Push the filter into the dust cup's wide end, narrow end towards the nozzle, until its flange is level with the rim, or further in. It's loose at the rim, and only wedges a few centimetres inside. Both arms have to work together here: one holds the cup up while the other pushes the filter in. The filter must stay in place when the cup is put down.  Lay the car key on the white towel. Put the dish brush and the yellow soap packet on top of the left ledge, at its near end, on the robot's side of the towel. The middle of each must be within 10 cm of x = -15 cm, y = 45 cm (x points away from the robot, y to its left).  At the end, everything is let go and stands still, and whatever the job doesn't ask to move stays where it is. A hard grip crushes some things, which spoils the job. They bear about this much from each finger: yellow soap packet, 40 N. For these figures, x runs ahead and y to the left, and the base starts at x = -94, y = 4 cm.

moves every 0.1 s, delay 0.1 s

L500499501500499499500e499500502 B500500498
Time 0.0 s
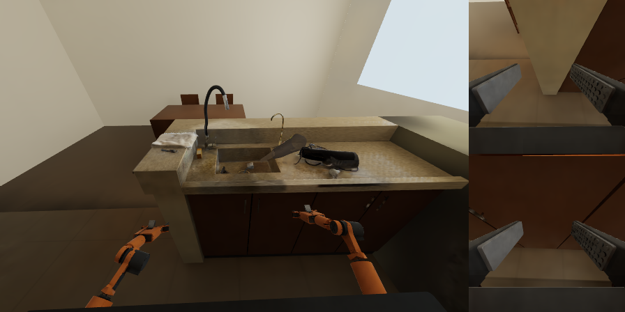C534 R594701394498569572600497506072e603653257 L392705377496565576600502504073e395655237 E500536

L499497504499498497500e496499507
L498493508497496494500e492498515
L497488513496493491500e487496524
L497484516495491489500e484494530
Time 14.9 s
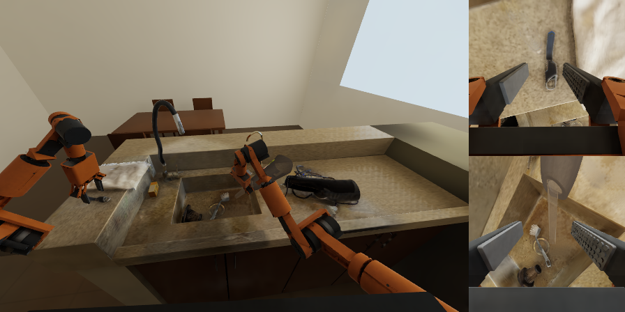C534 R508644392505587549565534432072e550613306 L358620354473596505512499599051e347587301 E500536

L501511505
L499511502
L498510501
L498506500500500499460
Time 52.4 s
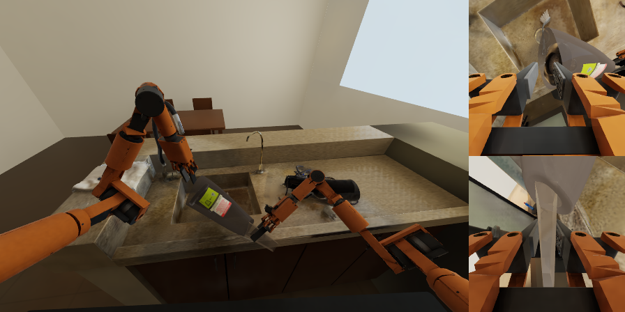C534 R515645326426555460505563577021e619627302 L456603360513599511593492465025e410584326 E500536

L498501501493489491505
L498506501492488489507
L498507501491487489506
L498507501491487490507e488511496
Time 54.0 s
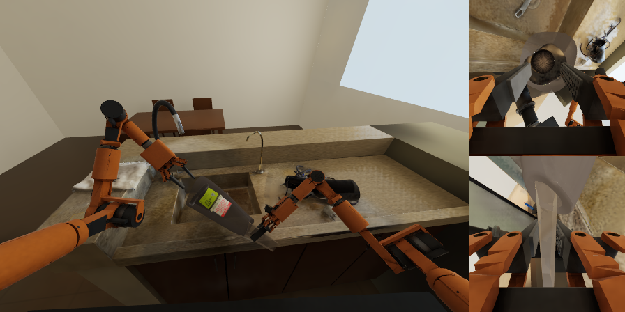C534 R515645326426555460505563577021e619627302 L453609362565574483570450550048e403598320 E500536

L498505501485491493505
L498505501485492494507
L498505502484492494505
L498505502484492494507
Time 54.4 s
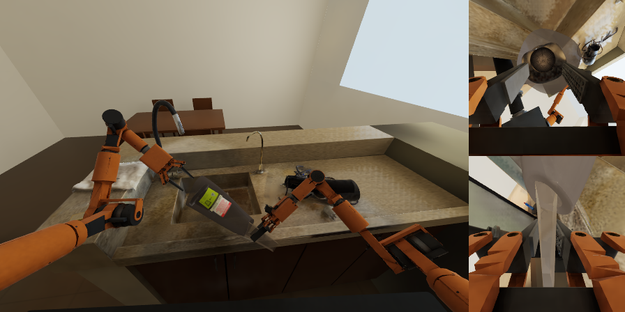C534 R515645326426555460505563577021e619627302 L452612362575562476558457570054e401599319 E500536

L498505502483493494505
L498505501483494495507
L498505501484495495505
L499503501490497497500
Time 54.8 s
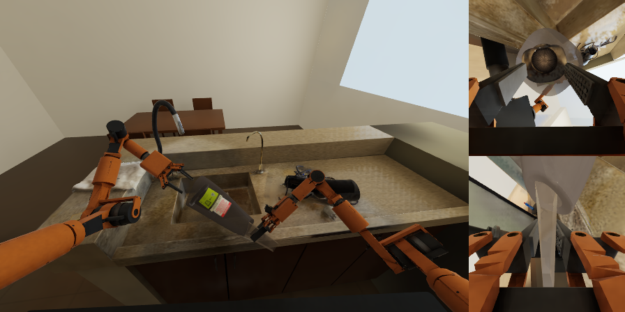C534 R515645326426555460505563577021e619627302 L451615362582548470547472584060e399600318 E500536

L499502501491498498505
L498502501489497497505
L498503501489496496500e490498500
L499503502491497497500
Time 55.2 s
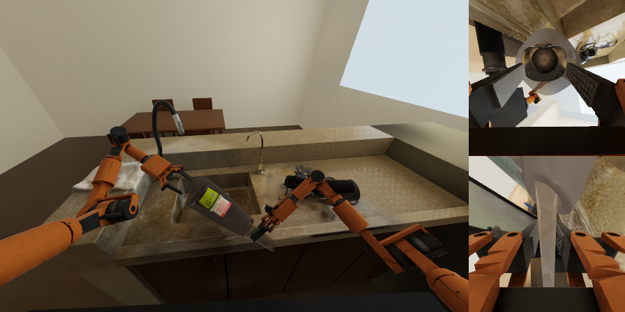C534 R515645326426555460505563577021e619627302 L451615363586539467542483589064e397598319 E500536

L498503501491497498500
L499501500495498499500
hold
hold
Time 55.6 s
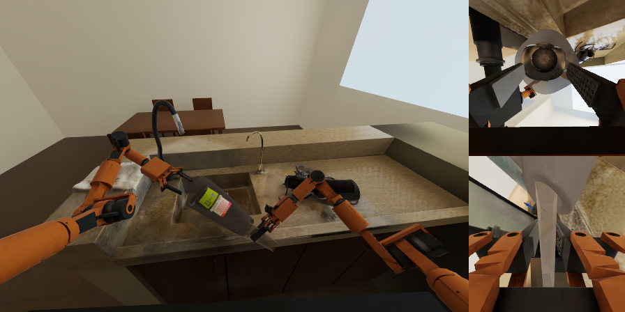C534 R515645326426555460505563577021e619627302 L450616363588534466539491592064e395598319 E500536

hold
hold
hold
hold
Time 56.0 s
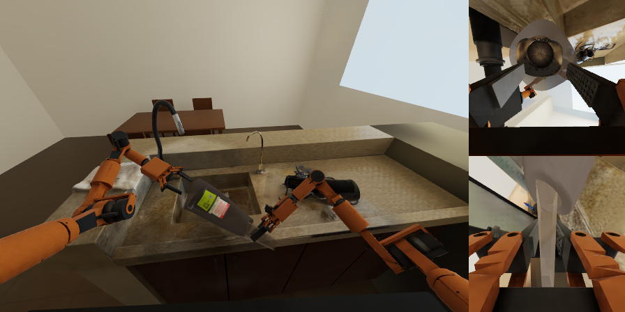C534 R515645326426555460505563577021e619627302 L450616363588534466538491592064e395598319 E500536

hold
hold
L506503496499499498500
L512507491499498497500
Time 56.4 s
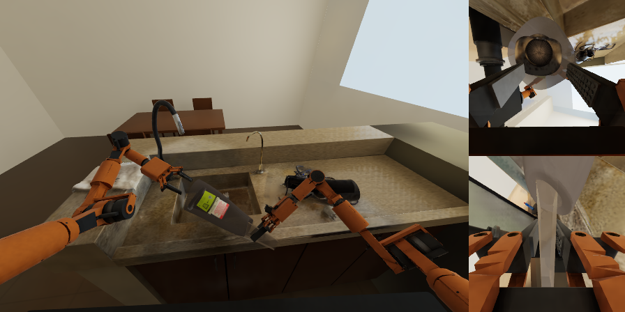C534 R515645326426555460505563577021e619627302 L451616363588533467538491592064e396599318 E500536

L515510488499498496500
L516510487499499496500
L517509489
L518507492
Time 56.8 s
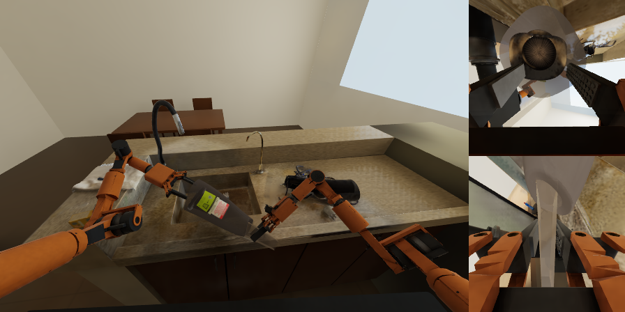C534 R515645326426555460505563577021e619627302 L457619359591528469535490593064e401608314 E500536

L514505494
L510503496
L508502497
L508503497
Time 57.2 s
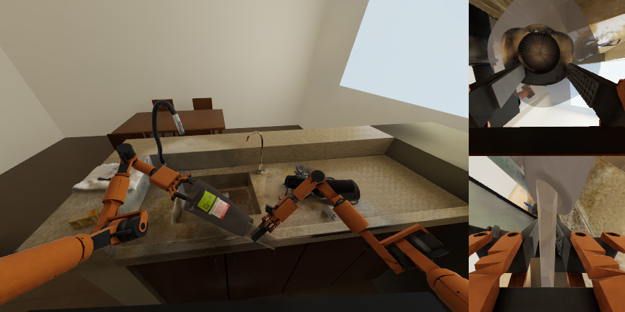C534 R516645326427555460505563578021e619627302 L462621357591528469535490593064e405612312 E500536

L508503497
L508503497
L509503497
L509502497e500507495
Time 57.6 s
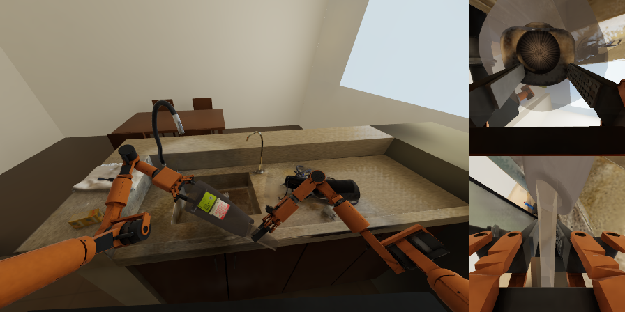C534 R516646326427556460506563577021e619627302 L465622356591528469535490593065e407614310 E500536

L509502497e498507495
R498499502 L508503496
R498499502 L508503496
R498498501 L509502497
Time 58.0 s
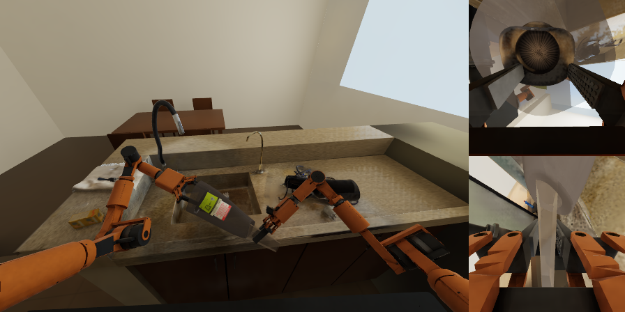C534 R517647325428556459506563577021e620627302 L468623356591529470535489593067e407615309 E500536

R498497502 L506501498
R498497502 L503501499
R497497502 L494498502
R497497503 L486496504
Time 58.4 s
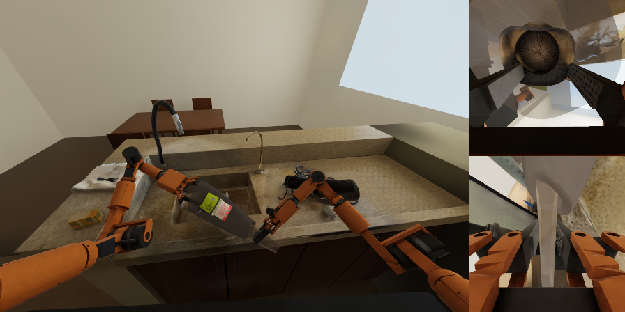C534 R517647325428556459506564577021e620627302 L469623356591528470535489593067e408616309 E500536

R497497502 L482495506e482494505
L481495506e481493505
L480495507
L481494507
